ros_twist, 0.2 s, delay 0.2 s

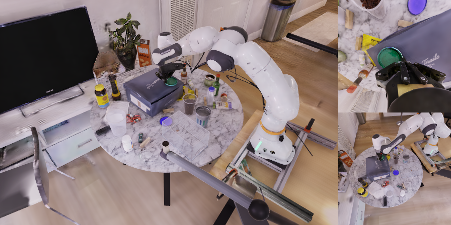R 718 -41 154, 2 -1 -100, 51 86 0, 3. Camera -80 898 1074, 45 -55 -70, -78 -63 0

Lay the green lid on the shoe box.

twist: {linear: {x: -0.001, y: -0.001, z: -0.026}, angular: {x: 0.01, y: -0.02, z: -0.02}}
gripper: {position: 0.000}
